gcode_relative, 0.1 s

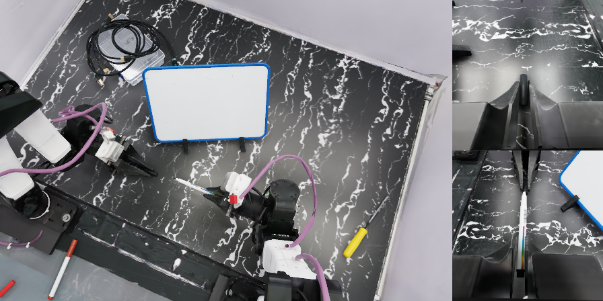R 192 -86 80, -1 99 -16, 100 1 0, 9. L 189 96 17, -1 -99 -15, -100 0 2, 13. Camera 84 -164 822, 28 11 -95, 39 -92 1

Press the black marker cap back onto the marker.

T1 G91 G1 X0.0 Y0.0 Z0.0 A0.0 B0.0 C0.0 S0.0
T2 G91 G1 X0.6 Y-0.2 Z2.7 A-0.1 B-0.3 C-0.1 S0.0
